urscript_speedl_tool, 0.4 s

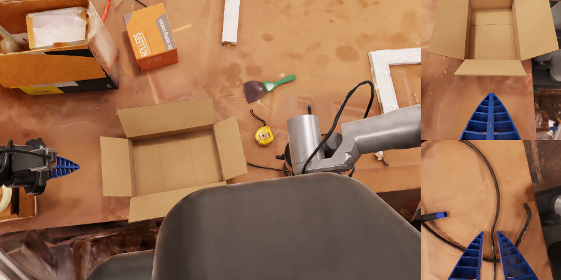R 264 886 124, 26 96 -3, -13 1 -99, 22. L -337 734 108, 60 79 10, 16 0 -99, 0. Camera 906, 0 97 24, 100 0 0

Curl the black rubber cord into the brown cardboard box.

speedl(in_tool([-0.003, 0.002, 0.004, 0.00, 0.00, 0.00]), a=5) # right
rq_move(200) # right
speedl(in_tool([-0.016, 0.000, -0.013, 0.00, -0.02, 0.00]), a=5) # left
rq_move(255) # left
